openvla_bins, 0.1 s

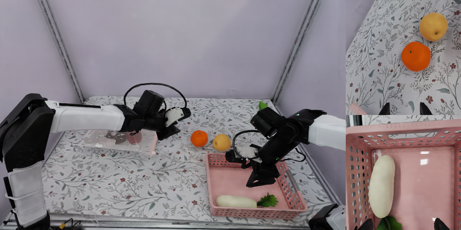R 241 196 612, -38 73 57, 6 -59 80, 66. L 13 49 748, 64 18 75, 29 84 -45, 32. Camera 668, -1 -76 -64

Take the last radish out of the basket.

128 130 127 128 126 127 188 128 128 128 128 128 128 91
